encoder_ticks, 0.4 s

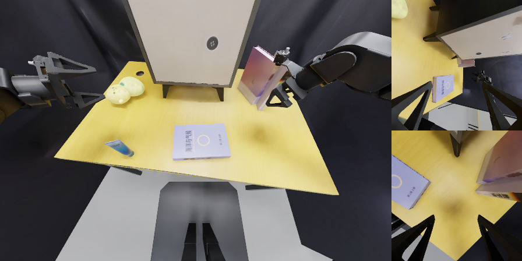R joints -75 65 81 -118 -76 -14 72, 516 -264 214, 31 12 -94, 62 -77 11, 83. L joints 0 -66 8 110 134 19 -47, 506 326 272, 56 -75 -34, 0 -41 91, 99. Torso joints 94. Base. Camera 221 24 491, 50 0 -87, 0 -100 0
1190,2784,2970,703,1180,1886,2871,83,2043,1301,2134,3300,3577,2268,1511,99,94,0,0,2048

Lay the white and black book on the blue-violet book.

1167,2793,2930,734,1149,1760,2870,83,2043,1301,2134,3300,3577,2268,1511,99,94,0,0,2048
